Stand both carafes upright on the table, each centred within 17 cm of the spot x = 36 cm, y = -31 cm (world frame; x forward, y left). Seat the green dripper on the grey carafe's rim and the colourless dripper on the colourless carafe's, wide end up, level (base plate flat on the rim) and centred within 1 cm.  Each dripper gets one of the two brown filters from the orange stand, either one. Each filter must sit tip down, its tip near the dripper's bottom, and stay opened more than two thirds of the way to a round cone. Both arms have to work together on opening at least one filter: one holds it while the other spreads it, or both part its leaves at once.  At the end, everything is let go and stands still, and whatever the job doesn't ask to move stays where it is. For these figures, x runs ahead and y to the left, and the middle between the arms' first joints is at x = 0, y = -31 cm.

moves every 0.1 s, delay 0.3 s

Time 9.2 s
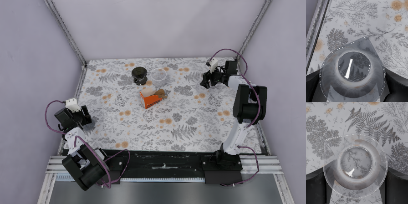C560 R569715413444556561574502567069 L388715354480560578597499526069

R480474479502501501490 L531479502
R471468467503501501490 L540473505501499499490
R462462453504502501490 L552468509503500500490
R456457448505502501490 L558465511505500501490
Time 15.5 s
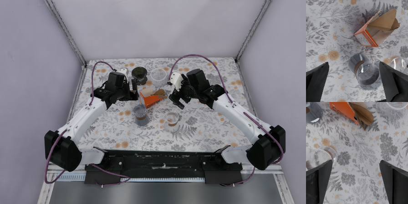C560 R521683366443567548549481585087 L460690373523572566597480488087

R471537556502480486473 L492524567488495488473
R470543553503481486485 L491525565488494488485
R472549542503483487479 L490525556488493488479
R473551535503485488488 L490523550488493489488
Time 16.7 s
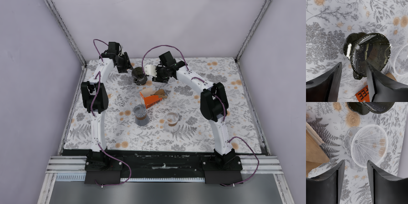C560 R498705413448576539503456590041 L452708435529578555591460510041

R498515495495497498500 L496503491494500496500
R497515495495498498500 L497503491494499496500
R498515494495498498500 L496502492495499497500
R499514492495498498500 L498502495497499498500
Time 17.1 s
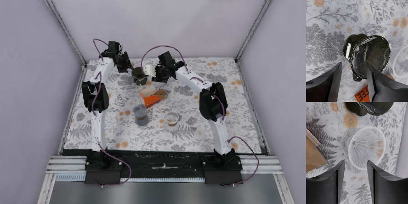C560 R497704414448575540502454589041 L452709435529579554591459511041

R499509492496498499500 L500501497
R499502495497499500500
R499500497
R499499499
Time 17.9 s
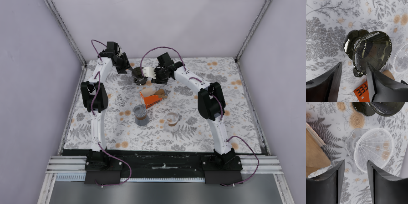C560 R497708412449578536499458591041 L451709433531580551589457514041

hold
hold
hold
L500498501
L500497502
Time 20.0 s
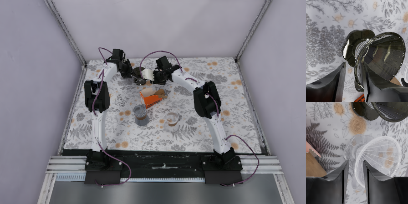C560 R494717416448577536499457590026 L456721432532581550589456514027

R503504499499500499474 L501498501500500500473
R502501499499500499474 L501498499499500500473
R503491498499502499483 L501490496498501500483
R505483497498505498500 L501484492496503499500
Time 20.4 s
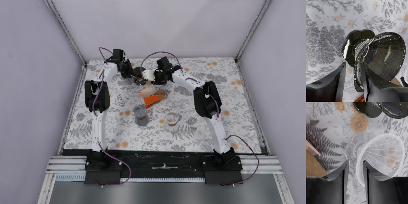C560 R496719416448578536499458591026 L456721432531581550589457514027

R509465491499512496500 L499467487495509497500
R513447486500520495500 L498454482495515494500
R514428474503526495496 L493444470495521492497
R514409463506530497496 L490443458494525490497
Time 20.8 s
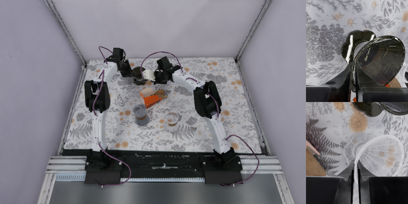C560 R496719416448578536499457590005 L456720432530582549589458515004

R511399452509530499496 L487447445493526491497
R513401445509530501496 L490443437495527491497
R517418436507531501496 L502440431498528491497
R521436430505533501496 L512434427502529491497
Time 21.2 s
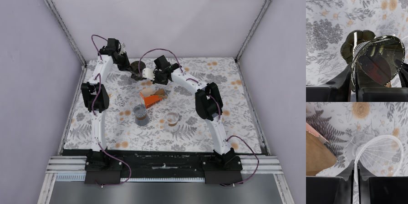C560 R499709409463583542513460591005 L456701428542579544589454500004

R522452423503533500496 L518436426505529492497
R521457420503533501496 L521448423505529493497
R520461418504532503496 L525468419502530496497
R521466418505532504496 L528483417501531497497
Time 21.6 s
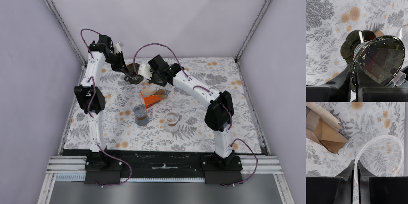C560 R499687391472580553532455583005 L453687413553579532585451482004

R523475423505530504496 L527495419501531499497
R523481428506528504496 L523502423501529500497
R523489440506525503496 L517506433502526501497
R522492450506522503496 L513510442502524501497
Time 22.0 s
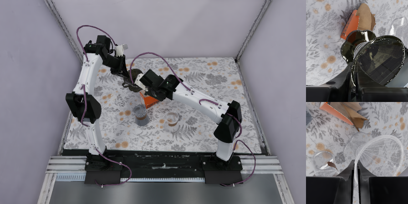C560 R499681365483580557549457576005 L459677391559578522578452459004

R520493464506519503496 L509512457501519501497
R518493474507516503496 L505513468500516501497
R517493486507512502496 L503513481500510500497
R517494494507509501496 L500515487499507500497
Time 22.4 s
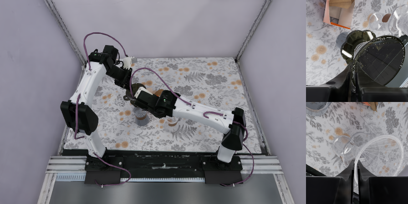C560 R500682345491581558560458568005 L465679372560580509567456440004

R515490500507507501496 L500510490499504499497
R514486503508505501496 L500505492499503499497
R511482504509504502496 L501501493
R511482504508504502496 L500499492
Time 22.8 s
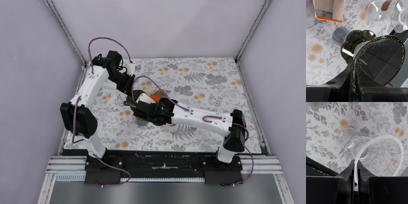C560 R501686338495582558565459564005 L466683367559581503562457434004

R510482504508504502496 L500499492
R510482504508504502496 L500499492
R509483504507503501496 L500499492
R508487503506503500496 L501500493
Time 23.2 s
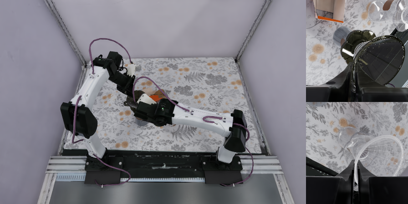C560 R502686338496581558566459563005 L466684367559581503562458434004

R506494502504502499496 L501500494
R503499502 L501500495
L502499496
L502499497
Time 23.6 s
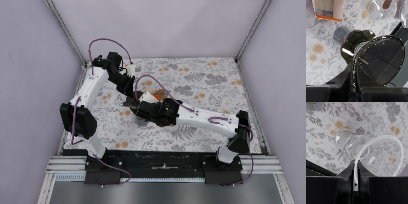C560 R504682339495578562569457559005 L465684366559581503561458433004

R499502500 L502499499
R499502499
R499502499
R499502499
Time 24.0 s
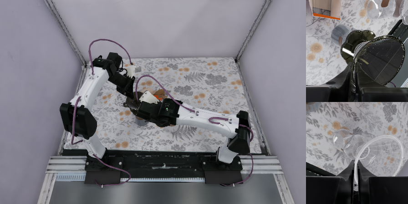C560 R505681339496576564569455557005 L466684365559581501560457433004

R499502500
R499502499
R499502499
R499502499
R499502500
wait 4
R498505501499499502496 L500504501500500501497
R496509501499500504496 L500509501501500502497
R497512502498500505496 L501512501500500503497
R497509502498500506496 L501515501500500504497
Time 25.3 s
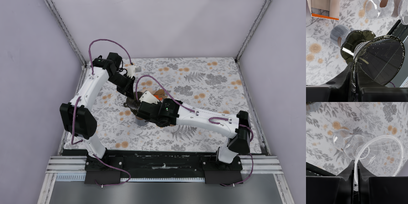C560 R505681339496576564569455557005 L466684365560580501560456433004

R497505502498500506496 L500513503501500503497
R499501502499500506496 L499513504502499503497
R499498502500500506496 L497513505502499503497
R500498501500500505496 L497511505502499503497
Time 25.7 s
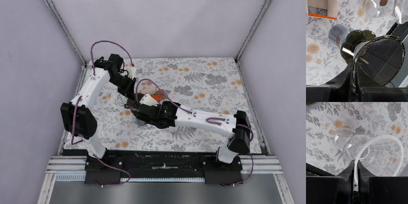C560 R504686339497577563568455558005 L467685364560580499559455433004

R500500501500500504496 L497509505503499503497
R500502501499500503496 L497509504502499503497
R500502501 L496508503502499503497
R499502501 L496506503502499503497
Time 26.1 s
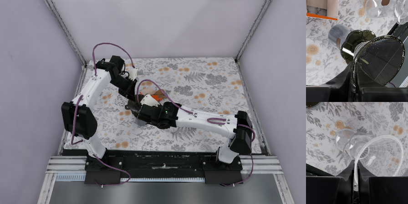C560 R505688339495577563570457558005 L467688364559580499559455433004

R501503501499500501528 L496505503502499503529
R502503501499500501528 L496504503502499503529
R500494498498500500525 L496504501502500503525
R497482495 L496504500501500503500
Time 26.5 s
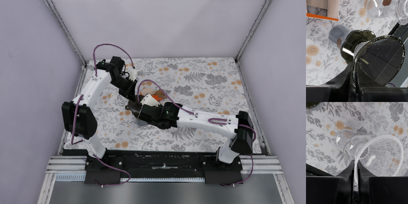C560 R505687339495577563570458558006 L467689364559580498560455434005

R491471494 L492495502500500504500
R487466493 L489485504500500504500
R486475493498502502500 L487475509500500504500
R490484493497504502500 L486470514501500503500
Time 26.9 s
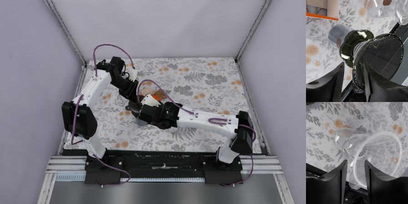C560 R505686339495577563570457558032 L467690364559580498560454434032

R495490502495510505500 L486479514498497503500
R495490509494514508500 L486489511495494504500
R494490519492519512500 L491495506491489503500
R495491526490522515500 L496495505489484503500
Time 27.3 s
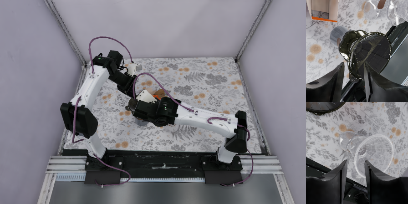C560 R500678338493577563571460557032 L467681366560580501559457432032

R496494532488524517500 L499495505486479502500
R495496534487525519500 L501494505485476502500
R495501535487525520500 L502494506484474501500
R494505535487524520500 L503493505484473501500
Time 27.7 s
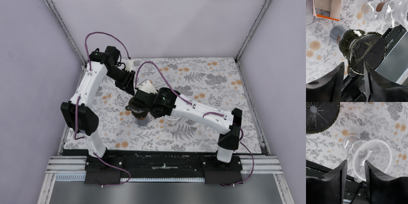C560 R499673343495578562582468547032 L465676367560580502563454438032

R495510534487524520500 L505492505483471501500
R495513534487523521500 L507491506483470501500
R496517534487524522500 L508490506482468500500
R496520535488524523500 L508489507482467500500
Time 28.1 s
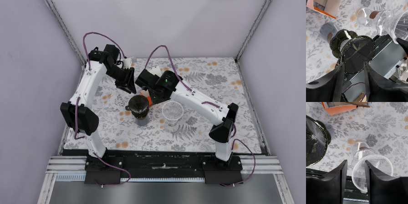C560 R499672356496583556596487526032 L467673367560580504574446459032

R496524536488525524500 L510489506482467500500
R496530536487525523500 L511488506483467500500
R497535537486526523500 L512487505484468499500
R497538538485526523500 L511486505484468499500
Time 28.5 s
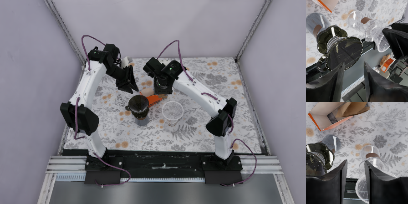C560 R502677368495588548600506498032 L470670367560580505580440496032

R499539538485526523494 L510487504484467499490
R499538538485526522494 L510491504482467500490
R499536538486526521492 L510494504481468500486
R499535537486526520500 L510496504480468500493
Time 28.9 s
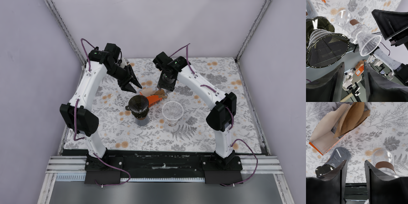C560 R506687379492592539593521470031 L474667367560580507575441530031

R499533534487524519495 L509498504480468500489
R499529532487523517500 L509498503480468500493
R497522528490519515500 L509497503481469501492
R495516526492516514500 L508496504481469501500
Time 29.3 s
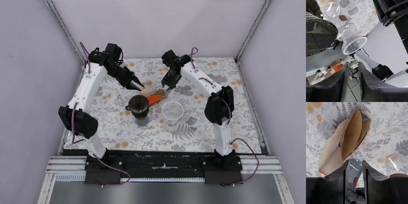C560 R509699390487595530578528444023 L478664366560580508561448560016

R491508520495512512500 L507498504482472501492
R489502516498509510500 L505499504484474501500
R486502510499506508500 L503500504487478502500
R484505504499503506500 L502501504489482502500
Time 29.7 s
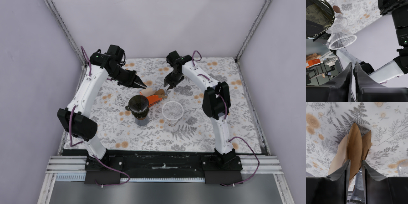C560 R511709398485596523563527427021 L482662365559580508541462583002

R486505503499501506500 L501501504492486503500
R489504502499500505500 L500502504495490503500
R490504501499500505500 L498502504497493503500
R491504500498500504500 L497503503499495503500
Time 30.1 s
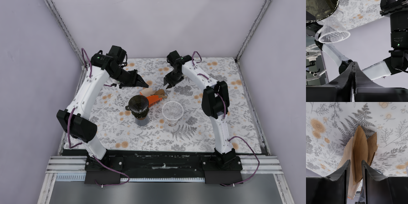C560 R510710400483596523557529423021 L484661364559580507524474594000

R492504499498500504500 L496503503501497504500
R492504498498499503500 L496503503501498504500
R493504498498499503500 L496503503502498504500
R495504499 L497502502501499503500
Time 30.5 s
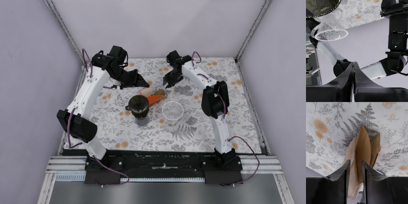C560 R509710401482595524556530423021 L485661365559581507519479596000

R498502499 L498501502
hold
hold
hold
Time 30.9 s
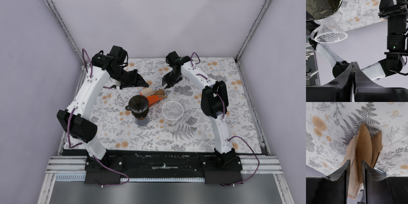C560 R508711400479595523556530423021 L484661365557582508518478596000

hold
hold
R501499500
R501498501
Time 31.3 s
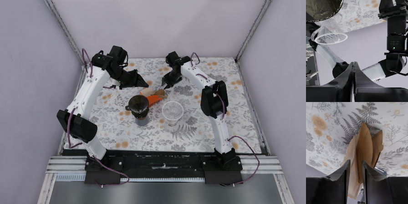C560 R507711400478595522556531423021 L484662365556583508518478596000

R501498501
R501498501
R501498501
R501498501
R501498500
R500498500
hold
R500498500
R500498500
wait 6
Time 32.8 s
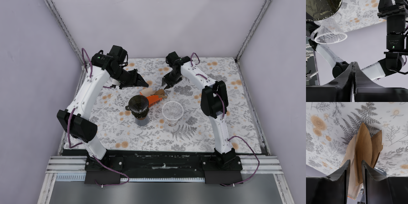C560 R507711400478595522556530423021 L484661365556582508518478596000

R494504500
R488509499501501500500
R484513498
R479517497
R483520496499501499500
R487520497
R494520500498501498500
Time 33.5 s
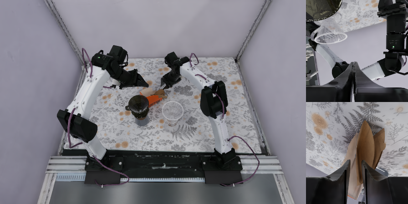C560 R505711400477595522556532423021 L484661365556582508518478596000

R498520501498501497500
R500518501499501497491
R500515501499501498491
R499513501500501498493
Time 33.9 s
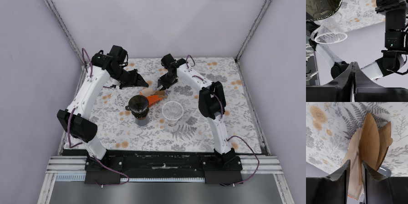C560 R501712398476594523556532424021 L484661365556582508518478596000

R500514501
R500513500
R500511500
R500508499499500499488
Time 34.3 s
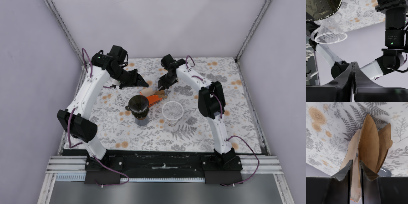C560 R501714399477595523556532423013 L484661365556582508518478596000

R500503499499500499488
R507495499499499500493
R514488498
R523481499
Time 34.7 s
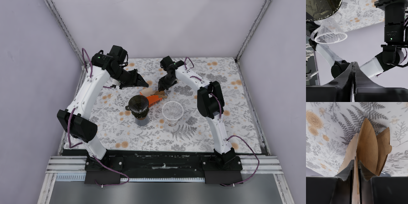C560 R500717399479595522556530423004 L484661365556582508518478596000

R529474497
R536466498
R539459498
R535452499502497501500
